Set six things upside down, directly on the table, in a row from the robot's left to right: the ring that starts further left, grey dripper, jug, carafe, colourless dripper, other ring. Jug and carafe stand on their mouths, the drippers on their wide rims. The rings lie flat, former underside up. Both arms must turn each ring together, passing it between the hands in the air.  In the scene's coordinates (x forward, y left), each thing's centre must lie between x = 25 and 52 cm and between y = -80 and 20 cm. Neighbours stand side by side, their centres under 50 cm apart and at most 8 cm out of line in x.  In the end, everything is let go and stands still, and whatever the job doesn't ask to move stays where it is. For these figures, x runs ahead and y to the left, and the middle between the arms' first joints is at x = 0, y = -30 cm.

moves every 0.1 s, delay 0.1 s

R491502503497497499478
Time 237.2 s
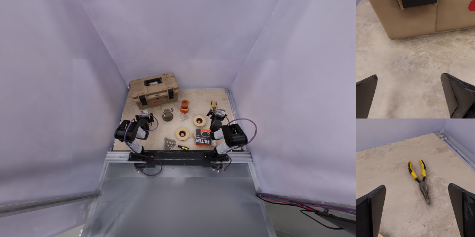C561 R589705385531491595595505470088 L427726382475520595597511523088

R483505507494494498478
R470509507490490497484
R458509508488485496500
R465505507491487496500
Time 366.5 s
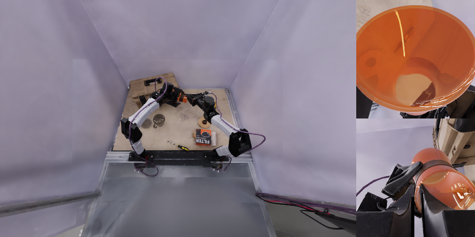C561 R519662391441503581498600495006 L510672393544565563528424559086

L501497502
hold
hold
hold
L500500500500500500460
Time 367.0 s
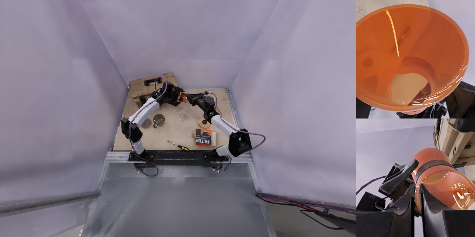C561 R519662391441503581498600495006 L511671393544564563528423558086

L500500500500500500460
L500500500500500500460
L500500500500500500460
L500500500500500500460
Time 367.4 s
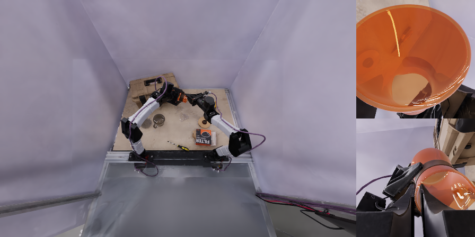C561 R519662391441503581498600495006 L511671393544564563528423558072

L500500500500500500460
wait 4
R500501500499500499532
R500501500499500499532
R500501500499500500528
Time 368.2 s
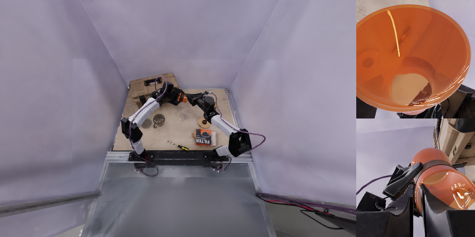C561 R519662391441503581498600495022 L511671394544564563528423558072

L499497500
R500502500 L499496499
R500502500 L499496499
R500502500 L499496499
R505502498 L499496499
R510502496 L499496499
R519502492 L499496499
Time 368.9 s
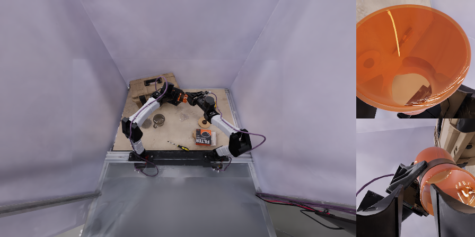C561 R519661391442502581497600496037 L511672394544564563528424558072

R527505489 L499496499
R527512487498498494500 L495496500503500503490
R524514487500496490500 L491497500506500507490
R515518488502492484500 L487497499509500511490
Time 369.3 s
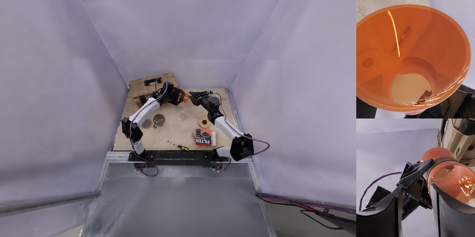C561 R527657389443500582497600499037 L511672394544564563528424558072

R507526489502489478500 L485496499511501513490
R501531491502487474500 L485495497512501513490
R498527492504486473500 L486497496512502514490
R497524492506485473500 L488499496512502514490
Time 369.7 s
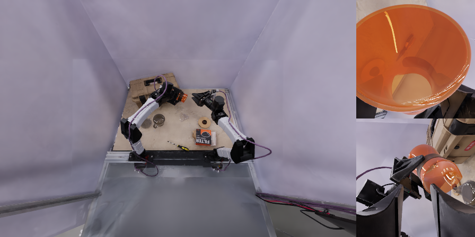C561 R531659386437505578513599504037 L507671394538563568536422551072

R498527493506484473500 L490500498513502513490
R498532494505484473500 L493500497513502513490
R499534495505484473500 L494499496513502513490
R499535495505483474500 L494497497514502513490
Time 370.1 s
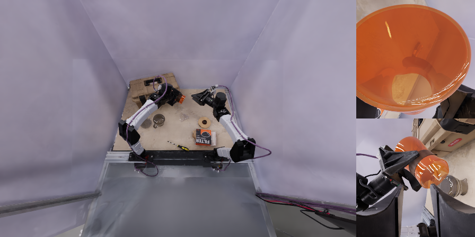C561 R531660385430513571534593517037 L504672393532561573547423544072

R500534495506483475500 L494497497514502513490
R501534495506482476500 L494498498514502514490
R502535495507481476500 L495499498514502514490
R503535495507480477500 L496501498515502515490
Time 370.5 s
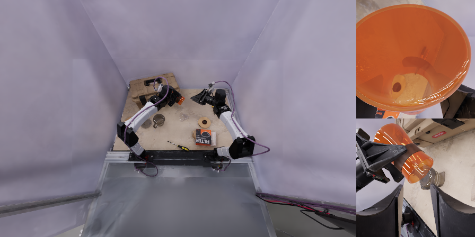C561 R530664384425522562549581531037 L502672392527557578557426535072

R504535495508479478500 L496503498515501515490
R504537495508479480500 L496503498515501515490
R503538494508478481500 L496503499515501515490
R503538495508477482500 L497504499515500515490
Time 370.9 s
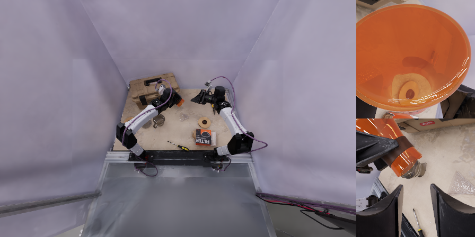C561 R531669384421531552558567548037 L501674390522552582568431526072

R504537495509476483500 L497504498515500516490
R505538496510475485500 L498506498515500516490
R505540494510475487500 L497507497515500516490
R505542494510474488500 L496509497515500516490
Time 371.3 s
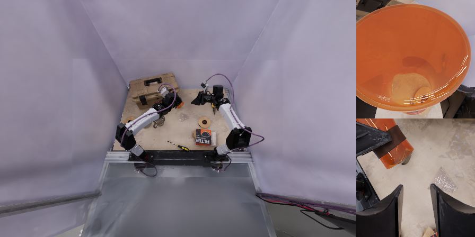C561 R532676385417539541556550566037 L501678389517547587578440517072

R504543494510474490500 L495509496516499517490
R505544495511473492500 L495509495516499517490
R505545494511473494500 L495509494516499517490
R505548494512473496500 L494509492516499516490
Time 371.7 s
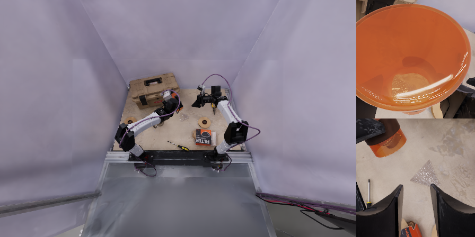C561 R534686386415544528545535582037 L501684387512540591588453509072

R504548493512473498500 L493508490516499516490
R503550492513473500500 L494508486517499515490
R502551492513473502500 L494507484517499515490
R501552490514473503500 L496507484517499513490
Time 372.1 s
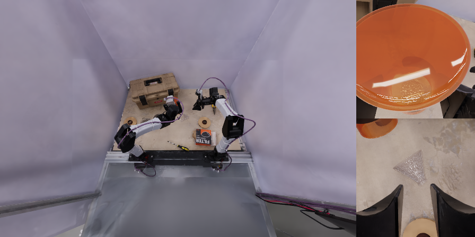C561 R536699387413546515527520594037 L500691382509532594595468501072

R500552489514474505500 L497508485517498512490
R499538488510480506500 L497502490514497508490
R498534488508483507500 L497511489511496508490
R498531487508484508500 L496524487509496509490
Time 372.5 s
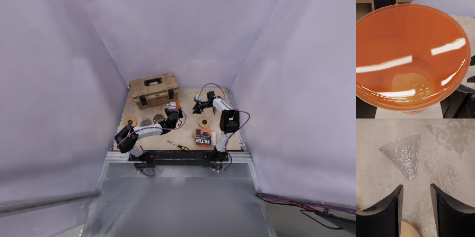C561 R537714387411546503506505600037 L500694378508520598598479496072

R498531487506486508500 L496535485506496510490
R498531486503488507500 L494548486502497513490
R498526486501490507500 L493547489501497512490
R497521485500491507500 L491544491500497510490
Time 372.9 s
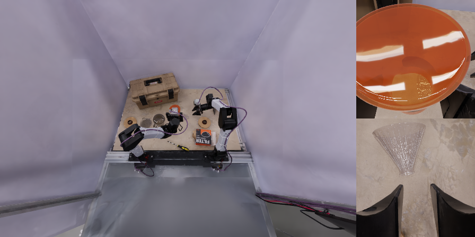C561 R537722388411545497494493600037 L500703374506516598599489496072

R497518485499492507500 L490545493499497509490
R498516486497494507500 L491542495498498508490
R498512486496495507500 L491537496499498507490
R498509486495497507500 L491531497499498506490
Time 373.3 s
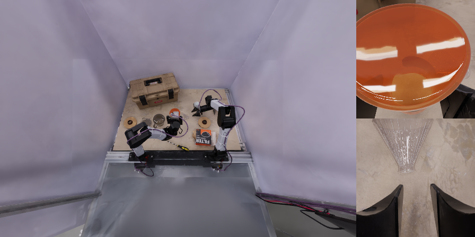C561 R537727387410544494486486598037 L499714373503518598600497497072

R498507486493498506500 L492527496499498504490
R498505486492499506500 L493523496500498503490
R498505486491499506500 L493522496500498503490
R498505485490500506500 L492522495500498503490
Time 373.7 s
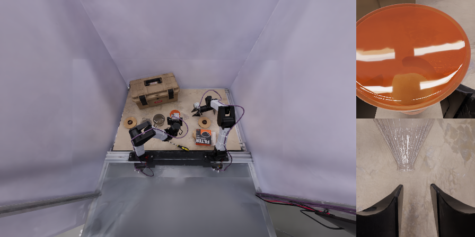C561 R537727387410544493484483597037 L499719373503519598600498497072

R498505485490500505500 L492519495499498503490
R498505487490500505500 L492517495499498503490
R498503489492500503500 L492517495499498503490
R499502491495500502500 L492519495499498503490
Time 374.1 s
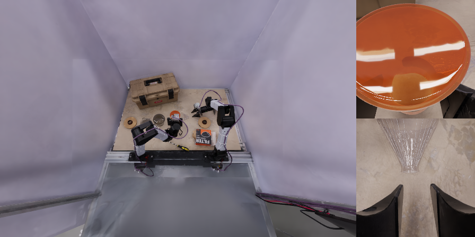C561 R536728385409540491484488598037 L499722373503519598600499497072

R500500495 L492519494499498503490
R500500498 L491518494499498503490
R501501498 L491515494500498503490
L491514495500498503490
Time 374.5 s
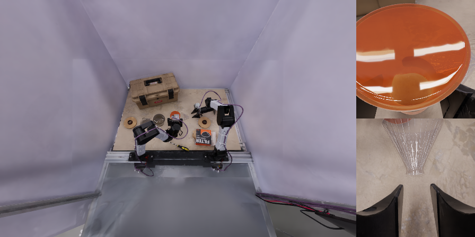C561 R536729384408538489485491598037 L499724373503519598600499497072

L491513495499498503490
L491513494499498503490
R500498502 L491512494499498504490
R500498502 L491512494499498504490
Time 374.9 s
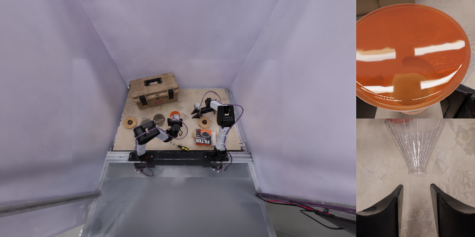C561 R536729383408538489485492598037 L499724373503518598600498497072

R500498502 L492511495499498503490
R500498502 L495507497
R500498502 L498503498
R500498502
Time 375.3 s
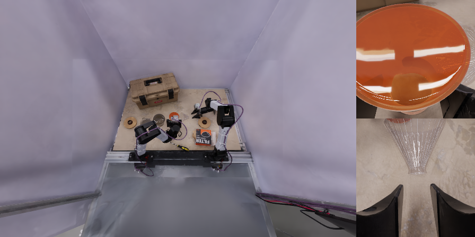C561 R536729383408538489485492598037 L496727372500519598600501499072

R500499502
R500499501
hold
hold
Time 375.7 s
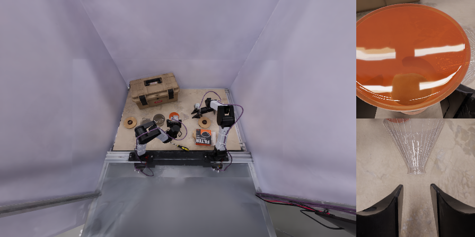C561 R536729384408538489485491598037 L496727372500519598600501500072

hold
hold
hold
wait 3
R494507497499500499530 L500500500500501500516
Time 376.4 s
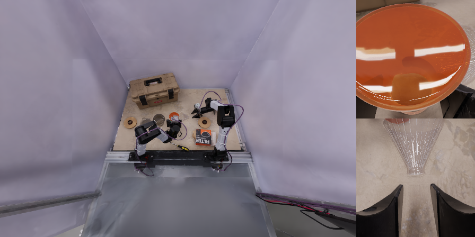C561 R536729384408538489485490598037 L496727372500519598600501500072

R488513494499500499530 L500500500500501500516
R482517494498500499522 L500498492500501500515
R478517497 L500498483
R478512503 L499497475
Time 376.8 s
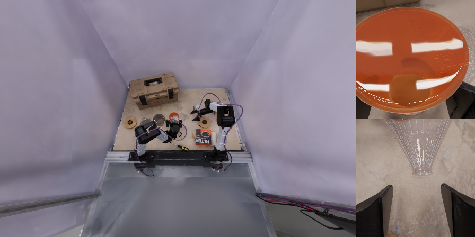C561 R534733381408538489485493599067 L497727371501518598600500499087

R481510506501501500500 L499493474
R488507507 L497491483
R492506507 L494493486499497500500
R493504506 L493497487499497501500
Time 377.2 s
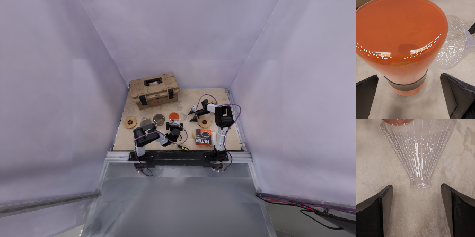C561 R530735382408539490486492599067 L498725364504518598600500496087

R493504504500501500500 L493499486498497502500
R493505503 L494498487
R494505502 L493498489
R495504501 L493498490
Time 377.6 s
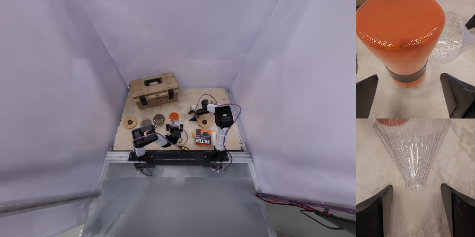C561 R529735383408538491487491599067 L498725361503518598600500497087

R496504500 L493499489
R496504499 L494499491
R496504499 L493499492
R496504499 L493499495
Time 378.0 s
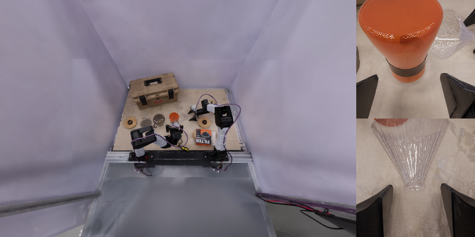C561 R529735384408538492487490599067 L498724358502518598600500498087

R497504499 L493500497
R499504500 L494500498
R500504500 L494500498
R501503500 L494500498
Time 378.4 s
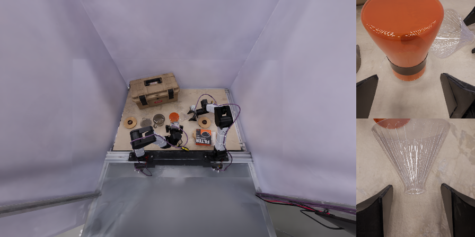C561 R528735383408538491487491599067 L498724357502518598600500498087

R500503500 L495500498
R500502500 L496499498
L497500499
hold
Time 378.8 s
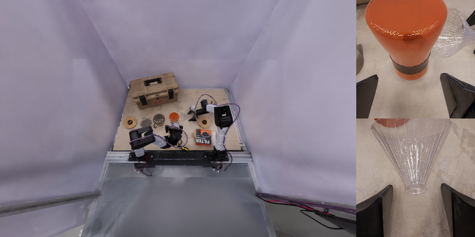C561 R528736383408539491487491599067 L497724357501519598600501499087

hold
hold
hold
hold
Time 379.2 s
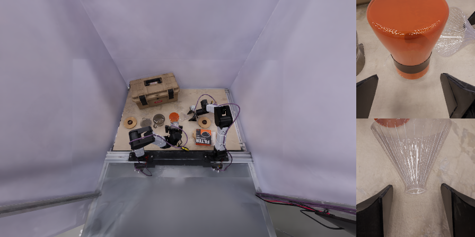C561 R528736383408539491487492599067 L496724357500519598600502499087

R500500501500500500460
R500500500500500500460
R500500501500500500460
R500499500500500500468
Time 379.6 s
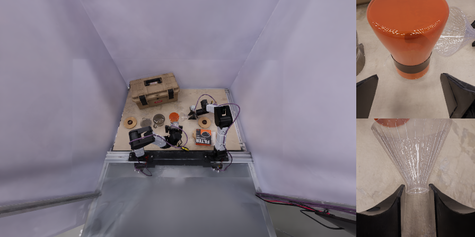C561 R528736383408539491487492599032 L496724357500519598600502499087

R500499500500500500468
R500499500500500500468
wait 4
R503495502
R505490504
R511480507 L500496498
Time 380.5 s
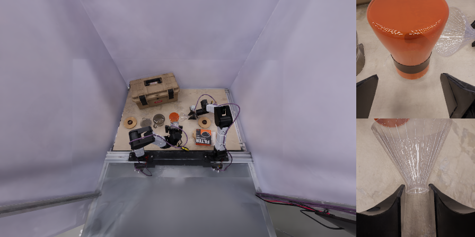C561 R528736383408539491487492599032 L496724357500519598600501499087

R515472509502499500490 L500492495501500500500
R520469507505499498490 L500479488503500501500
R525470503507500496490 L499468480505500502500
R525472498508499495490 L498463476505499503500
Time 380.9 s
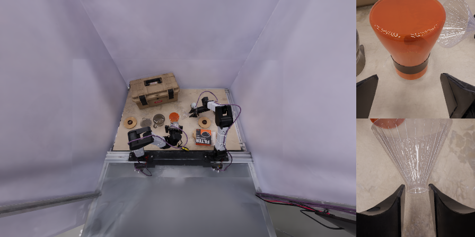C561 R531731387409541491486490599032 L497721355501517598600500499087

R522462495513497490490 L494457476506498504500
R521452496518495487490 L491454478506497507500
R517449495521494483490 L491453488505496507500
R515452495522493482490 L491453498503495506500
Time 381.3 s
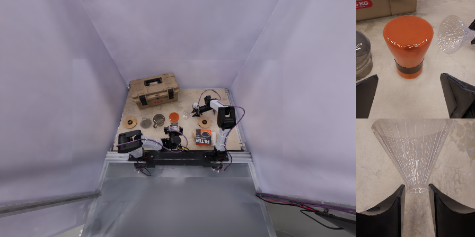C561 R537725385414551493483484597032 L497708348502511599600498498087

R512462493520492480490 L490459510501494506500
R510471493518492478490 L488466517499495506500
R508477493517491477490 L483476524498495506500
R509478495517492477490 L482481527497497506500
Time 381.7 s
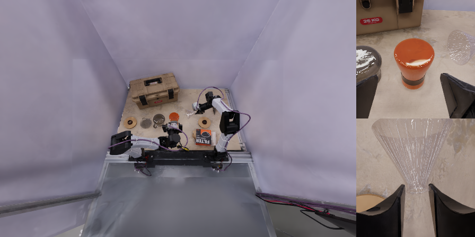C561 R540716384426567499473472592032 L494695349497508600600497504087

R512477498518492476490 L484487528495499505500
R513476500519492476490 L487490528495501504500
R512475501520492476490 L487493528494502503500
R512475501520492476490 L486497527494503502500
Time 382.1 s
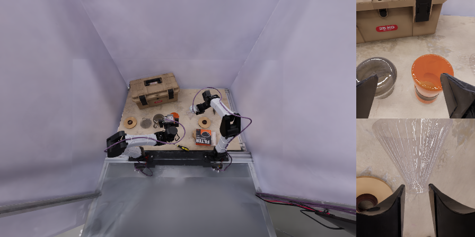C561 R542713382443582503459468586032 L486691358489510599599499512087

R511474501519492476490 L485497526494504501500
R510474502519492476490 L485497525494504501500
R509474502519492476490 L484498524494504501500
R509473502520491476490 L483500523494504501500
